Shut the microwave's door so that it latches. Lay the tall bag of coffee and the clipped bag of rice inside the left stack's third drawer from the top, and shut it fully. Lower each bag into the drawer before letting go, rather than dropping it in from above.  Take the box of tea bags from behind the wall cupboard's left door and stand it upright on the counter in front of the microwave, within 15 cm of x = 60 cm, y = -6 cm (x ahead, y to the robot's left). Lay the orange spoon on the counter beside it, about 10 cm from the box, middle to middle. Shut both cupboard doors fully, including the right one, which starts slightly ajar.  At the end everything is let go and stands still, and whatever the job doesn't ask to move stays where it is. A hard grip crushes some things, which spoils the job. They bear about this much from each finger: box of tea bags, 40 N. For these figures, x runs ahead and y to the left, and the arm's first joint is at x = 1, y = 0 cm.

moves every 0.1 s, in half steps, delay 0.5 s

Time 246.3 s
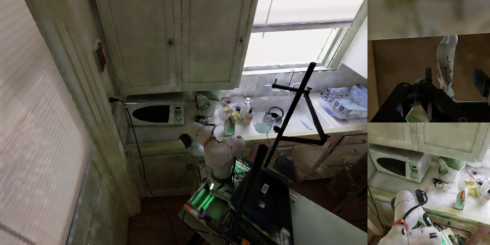C544 R570906500524576560597476491059e520745483

R460286455508560509500
R461284451511564510500
R464284455516568514500
R467286460520572517500
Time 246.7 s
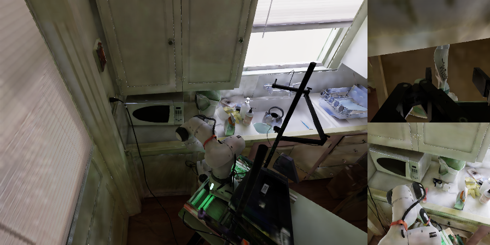C544 R565890498529577557596476483059e515730485

R472286470525578521500
R475286479528582524500
R485286489532586530500
R491286495535588533500
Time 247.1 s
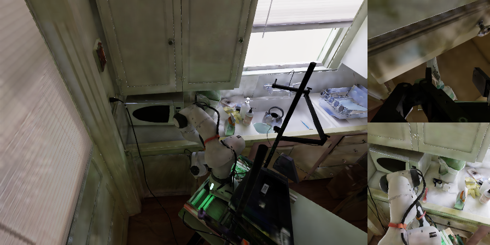C544 R559867494540575553590481460059e512706486

R504292506537588540500
R515296513540588545500
R529304528542588552500
R541310541544588557500
